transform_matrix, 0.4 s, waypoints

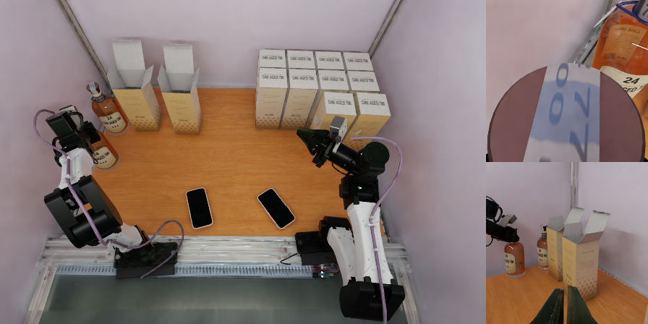R 219 -191 360, 59 80 10, 80 -60 -1, 3. L 395 505 196, 76 34 -55, 41 -91 2, 33. Camera -183 14 945, 48 -5 -87, -8 -100 2
right matrix: -0.051 0.803 0.594 0.219 -0.087 -0.596 0.799 -0.191 0.995 -0.011 0.100 0.360; gripper: 0.003
left matrix: 0.499 0.412 0.762 0.395 0.240 -0.911 0.336 0.505 0.832 0.016 -0.554 0.196; gripper: 0.033

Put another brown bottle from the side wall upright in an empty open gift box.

right matrix: -0.050 0.804 0.593 0.219 -0.087 -0.595 0.799 -0.191 0.995 -0.011 0.100 0.360
left matrix: 0.434 0.384 0.815 0.350 0.178 -0.923 0.341 0.500 0.883 -0.003 -0.469 0.268; gripper: 0.000
